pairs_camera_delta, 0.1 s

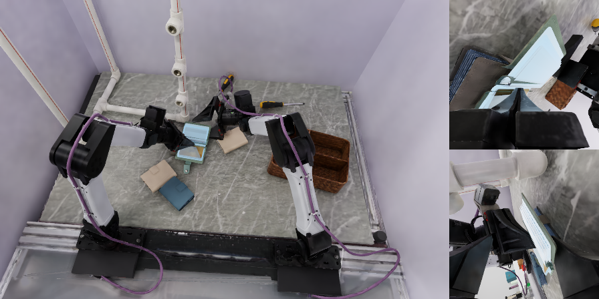R -91 -87 1035, -94 0 35, 29 56 77, 88. L -129 -26 1033, 53 -1 85, 58 -73 -37, 0. Camera 910, 2 -52 -85

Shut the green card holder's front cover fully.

R: position x=+0 y=+0 z=+0 grip=+1 | L: position x=-4 y=+18 z=+6 rotation rx=-3.2 ry=-1.5 rz=+0.9
